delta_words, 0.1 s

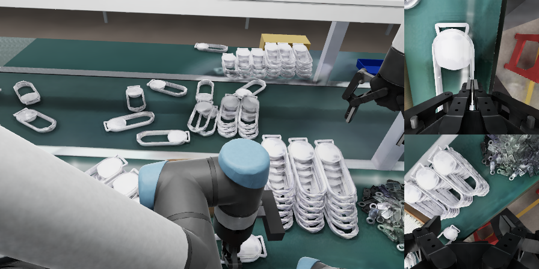R 335 330 412, -2 100 -2, 72 0 -69, 85. L 73 585 294, 0 100 1, 6 1 -100, 2. Camera 632, 2 65 76, 100 -3 0

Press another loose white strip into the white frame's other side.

R right 0 L down 2 close 1
